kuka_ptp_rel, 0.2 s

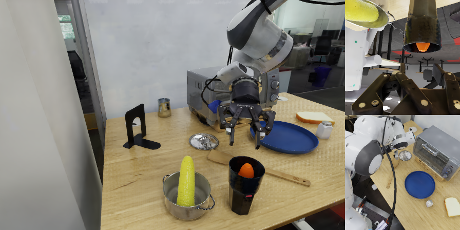R joints -10 18 9 -118 46 94 -146, 451 182 177, -43 75 -49, -86 -52 -4, 53. Camera 304 548 417, 66 -63 -42, -70 -72 -3

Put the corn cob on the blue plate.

PTP_REL {A1 3.62, A2 -2.61, A3 0.70, A4 -0.91, A5 -3.44, A6 7.41, A7 4.89}
GRIP(57.7)
